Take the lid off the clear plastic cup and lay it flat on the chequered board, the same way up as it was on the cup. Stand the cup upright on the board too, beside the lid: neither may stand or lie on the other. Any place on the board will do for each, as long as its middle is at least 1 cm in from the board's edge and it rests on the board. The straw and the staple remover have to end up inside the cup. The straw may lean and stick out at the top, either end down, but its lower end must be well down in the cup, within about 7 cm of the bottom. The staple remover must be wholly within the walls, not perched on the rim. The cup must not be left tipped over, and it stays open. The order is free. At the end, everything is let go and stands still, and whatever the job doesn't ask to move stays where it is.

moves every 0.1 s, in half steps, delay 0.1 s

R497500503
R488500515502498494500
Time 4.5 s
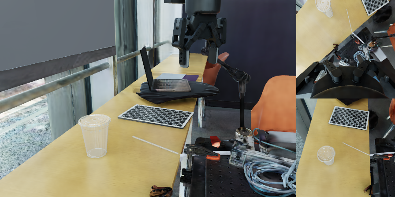C517 R526530395500600501583499556085

R472500530507494488500
R454500547512492479500
R435506559516488476500
R416512569520486471500
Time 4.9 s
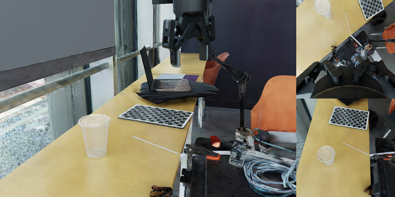C517 R521530401508599506580490559085

R396524572520484469500
R379534570525482467500
R363550563527480468500
R351562555532476467500
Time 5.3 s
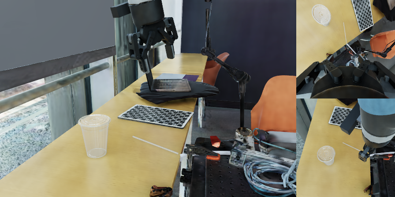C517 R502534413525594522570467564085

R343576541531476469500
R344586527532476472500
R350592512531476475500
R363594499530476477500
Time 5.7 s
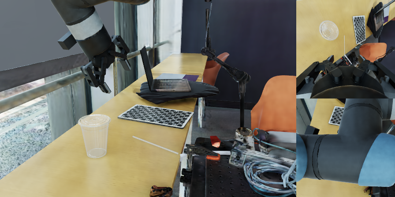C517 R474547421536582544552443564085

R379590491527478480500
R401582486523482485500
R427566485517486489500
R456544487509490493500
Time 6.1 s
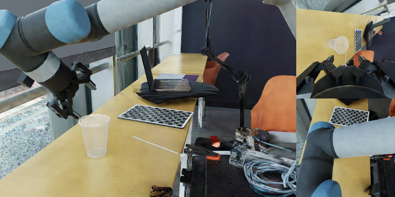C517 R453562419538570561537428559085

R481522493503496497500
R497508497
R501504498
hold
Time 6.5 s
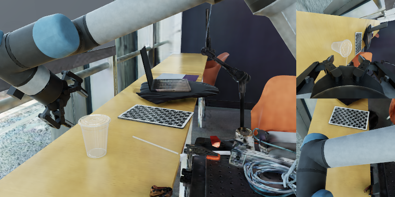C517 R449565418537567564534426558085

hold
R503504499
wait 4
R502502501501500498500
R504506501504504495500
R507512503510508491500
R511518504516512487500
R513520505519512484500
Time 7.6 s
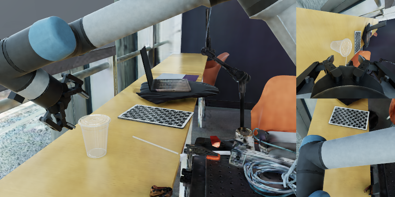C517 R450567418541565565533424556085

R514520508522512481500
R512520509527512480500
R509518510532510478500
R505518508534506479500
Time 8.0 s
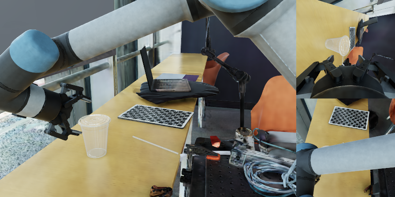C517 R453570420553550569527414542085

R501516509534500479500
R496516509533496480500
R490516509531492482500
R484516509530490484500
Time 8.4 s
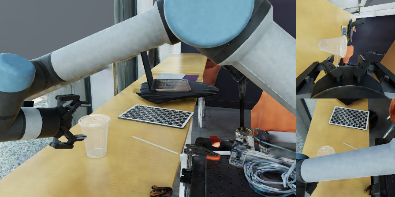C517 R454574421559527576515404523085

R480516507525488486500
R480516507522486487500
R481516504517486489500
R483516504514488492500
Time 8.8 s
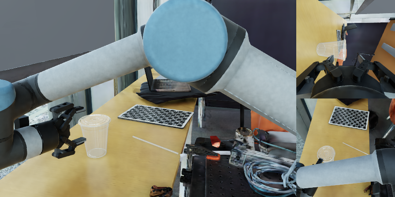C517 R451577423555508583504400507085

R485512501510490495500
R490508503505494498500
R494504500
hold
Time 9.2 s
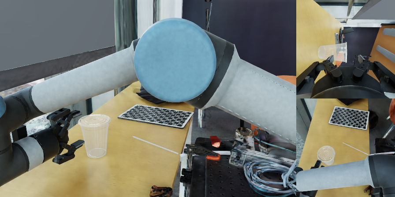C517 R448579423550500587500400500085

hold
hold
hold
R500498500500500500460
R500498500500500500460
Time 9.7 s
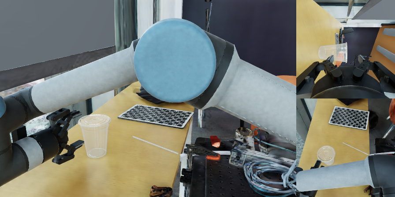C517 R448579423550500587500400500084

R500498500500500500460
R500498500500500500460
R500498500500500500460
R500498500500500500460
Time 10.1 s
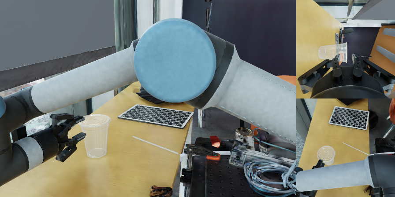C517 R448579423550500587500400500036

R500498500500500500472
R500498500500500500488
R500498500500500500493
R500498500500500500493
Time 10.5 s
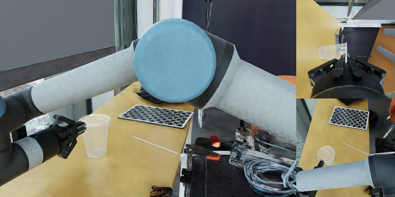C517 R448579423550500587500400500007

R500498500500500500493
hold
R500458500
R500416500
R500424500
R499464502
R500496500
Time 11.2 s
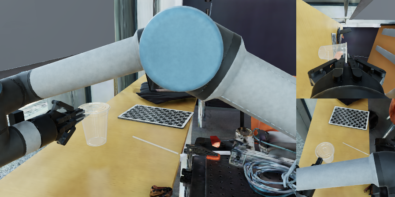C517 R448569423550500587499400500007

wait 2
R508500524500504500493
R536506586500516500493
R577512668500532500493
R624520736500546500493
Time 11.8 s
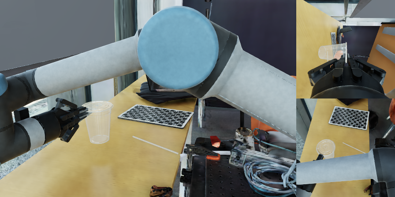C517 R450569427552500585500400500007

R667522765500554500493
R621516677500536500493
R635514663500536500493
R646514652502536501493
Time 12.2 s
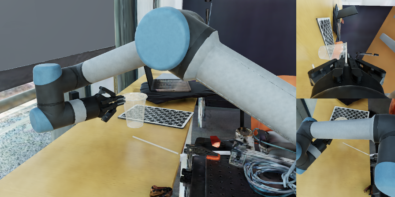C517 R475573470575500566500400500007

R681516676500544500493
R627510610500528500493
R562504551500514500493
R518500513
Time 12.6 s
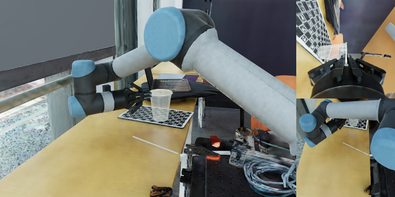C517 R499575493586500550500400500007

hold
R502504501
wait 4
R502506501
R502508501
R502510501
